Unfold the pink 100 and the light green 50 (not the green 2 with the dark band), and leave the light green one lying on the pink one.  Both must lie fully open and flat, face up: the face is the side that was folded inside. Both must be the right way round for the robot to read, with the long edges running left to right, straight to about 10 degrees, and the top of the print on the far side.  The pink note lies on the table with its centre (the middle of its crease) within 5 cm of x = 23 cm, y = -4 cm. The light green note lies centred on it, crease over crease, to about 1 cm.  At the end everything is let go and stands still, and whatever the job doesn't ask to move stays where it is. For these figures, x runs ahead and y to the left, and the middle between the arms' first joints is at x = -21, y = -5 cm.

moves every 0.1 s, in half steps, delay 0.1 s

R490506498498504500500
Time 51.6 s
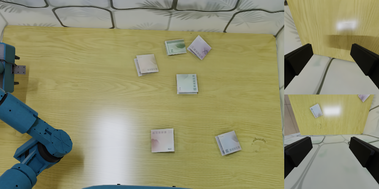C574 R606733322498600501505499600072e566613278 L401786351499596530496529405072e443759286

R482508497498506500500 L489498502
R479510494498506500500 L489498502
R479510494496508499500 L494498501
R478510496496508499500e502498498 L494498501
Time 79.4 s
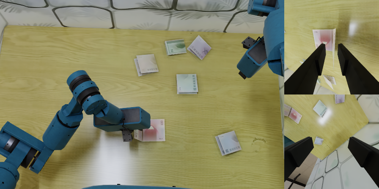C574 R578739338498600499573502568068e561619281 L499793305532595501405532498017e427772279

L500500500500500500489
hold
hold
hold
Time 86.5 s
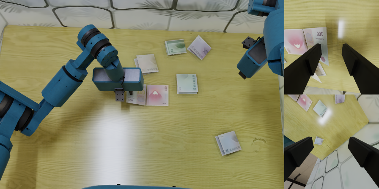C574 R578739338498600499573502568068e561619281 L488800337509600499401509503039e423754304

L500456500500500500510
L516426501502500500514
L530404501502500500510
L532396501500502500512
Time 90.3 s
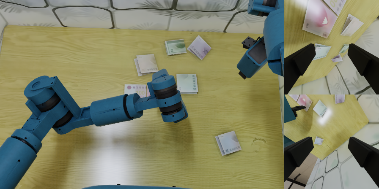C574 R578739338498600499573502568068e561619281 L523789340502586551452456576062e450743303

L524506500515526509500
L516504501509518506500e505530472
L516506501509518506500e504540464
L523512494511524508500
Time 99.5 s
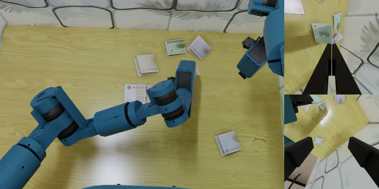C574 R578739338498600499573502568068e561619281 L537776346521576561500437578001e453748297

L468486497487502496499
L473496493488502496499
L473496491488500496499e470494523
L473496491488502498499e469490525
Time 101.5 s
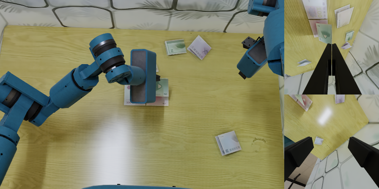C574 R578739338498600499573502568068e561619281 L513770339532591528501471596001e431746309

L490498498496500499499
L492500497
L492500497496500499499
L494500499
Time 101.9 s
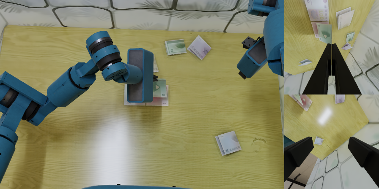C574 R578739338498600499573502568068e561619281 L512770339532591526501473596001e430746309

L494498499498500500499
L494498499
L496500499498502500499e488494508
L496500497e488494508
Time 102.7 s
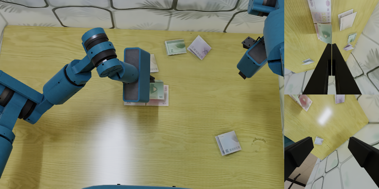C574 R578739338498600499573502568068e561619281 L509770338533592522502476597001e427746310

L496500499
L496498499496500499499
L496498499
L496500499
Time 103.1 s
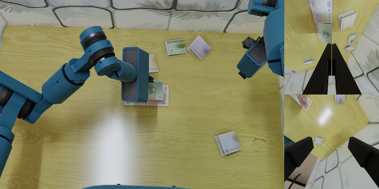C574 R578739338498600499573502568068e561619281 L508770337533592520502478598001e427746310

L498500500484458489499
L500500500469414481499
L503500496463404478499
L503500496463404478499
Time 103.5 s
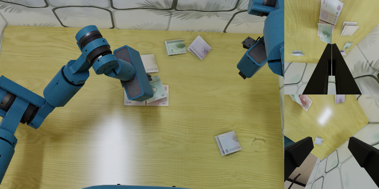C574 R578739338498600499573502568068e561619281 L507770338533592520459495591001e430749306

L503500496463404478499
L503500496463404478499
L503500496463404478499
L503500496465404478499
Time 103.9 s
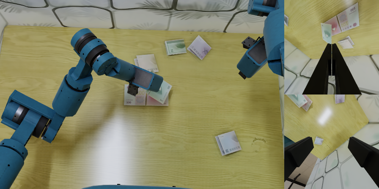C574 R578739338498600499573502568068e561619281 L507769338533592520410525536001e439754298

L503500496480446488499e519506483
L503502496494490497499e498500502
L500500502
hold
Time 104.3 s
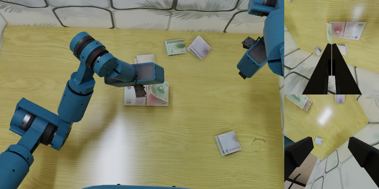C574 R578739338498600499573502568068e561619281 L509769337534592519406534502001e443755293

hold
hold
hold
hold
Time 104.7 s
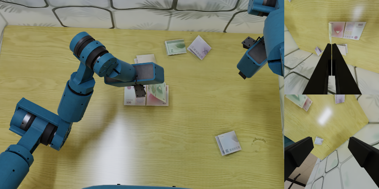C574 R578739338498600499573502568068e561619281 L508769337534592519406534502001e443756293

hold
L498512502
L495524503
L495528503
L495528503e475510504
L492526501e468510507
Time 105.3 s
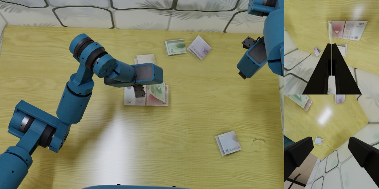C574 R578739338498600499573502568068e561619281 L508773338534592519406534502001e441758292

L486526502
L486526502
L490518500
L488516500
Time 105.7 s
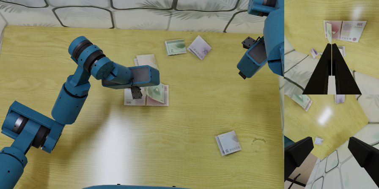C574 R578739338498600499573502568068e561619281 L506779338534592519406534501001e436760292

L484520499e471510501
L484520499e471508503
L486522502
L490524500
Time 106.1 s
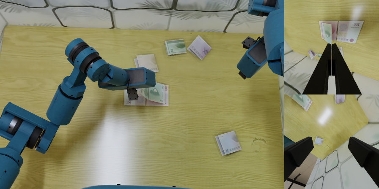C574 R578739338498600499573502568068e561619281 L503782338534592519406534502001e432762292

L492524499
L496524499
L498526500
L498520500
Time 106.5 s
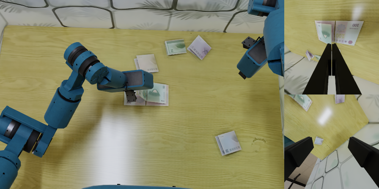C574 R578739338498600499573502568068e561619281 L502787338534592519406534501001e429765289

L498516500
L500516500
L500510498500502500523
L500502498500502500523e493498507
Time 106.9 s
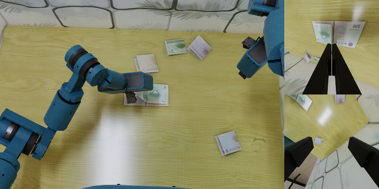C574 R578739338498600499573502568068e561619281 L502790338534592519406535501001e428766288

L500500500500500500515e495496507
hold
hold
hold
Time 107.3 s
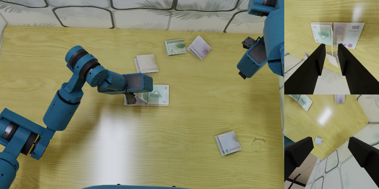C574 R578739338498600499573502568068e561619281 L502791337534592519406534503023e427766288

L492508499495502505510
L483518495490504509510
L480518497488504508500
L488510498493502505500
L486508502493500507507
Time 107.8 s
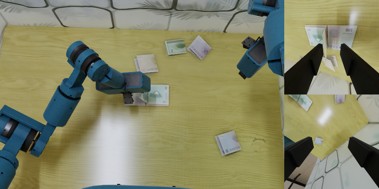C574 R578739338498600499573502568068e561619281 L499794337530595512405530502032e427765290

L478512500490502511507
L475510502490504509500
L477514502488504510500
L480518501486502512500
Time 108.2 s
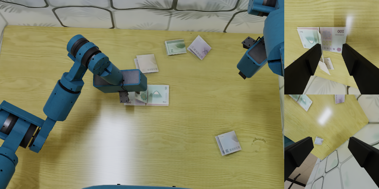C574 R578739338498600499573502568068e561619281 L494797337523597505403523502039e427762293

L488512502490502509500
L489514502496500510500
L490520500500500512500
L494490499499500508510
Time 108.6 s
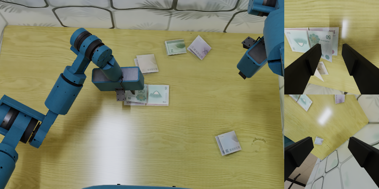C574 R578739338498600499573502568068e561619281 L490800337516599499401516502039e428760296

L498460500500500502510
L516426503502500500514
L530406501500500500511
L532396501500500498513
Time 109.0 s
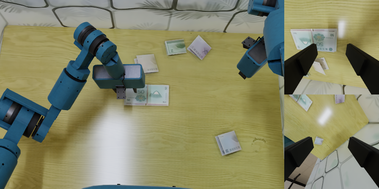C574 R578739338498600499573502568068e561619281 L491791337512599499401512502057e431755300

L526396502502500498508
L516440503
L506484503
hold
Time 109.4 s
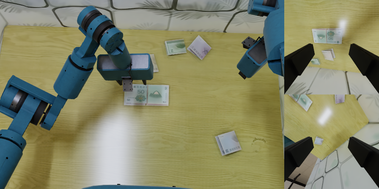C574 R578739338498600499573502568068e561619281 L496774337514599500401514503067e438746306

hold
hold
hold
hold
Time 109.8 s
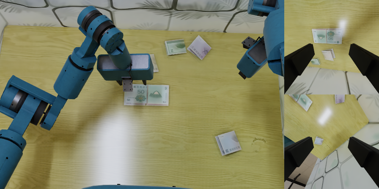C574 R578739338498600499573502568068e561619281 L496774337514599500401514503067e438746306

hold
hold
hold
hold
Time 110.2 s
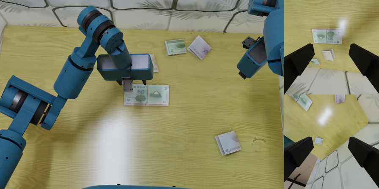C574 R578739338498600499573502568068e561619281 L496774337514599500401514503067e438746306

hold
hold
hold
hold
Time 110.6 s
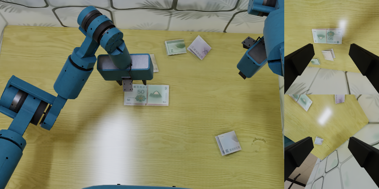C574 R578739338498600499573502568068e561619281 L496774337514599500401514503067e438746306

done
